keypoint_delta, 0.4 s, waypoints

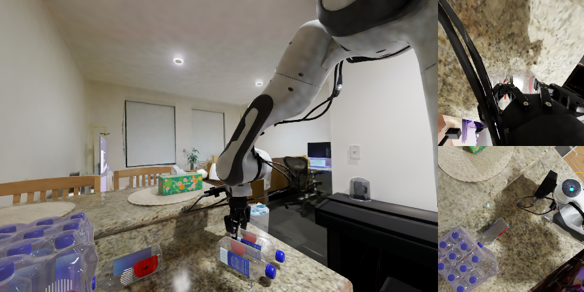R 68 322 570, 0 100 0, 65 0 76, 52. Camera 363, 0 -2 100, 100 2 0

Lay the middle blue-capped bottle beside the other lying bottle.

R501479500491500490509500511
